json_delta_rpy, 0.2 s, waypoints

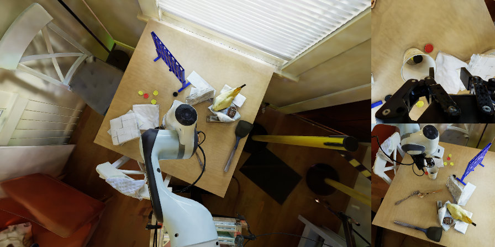R 642 226 201, -9 29 -95, -47 83 30, 48. Camera 618 122 962, 6 1 -100, 7 -100 0

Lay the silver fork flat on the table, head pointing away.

{"arm": {"position": {"x": -113.2, "y": -96.5, "z": -56.2}, "rotation": {"roll": -10.4, "pitch": -0.9, "yaw": -0.5}, "grip": 0.48}}
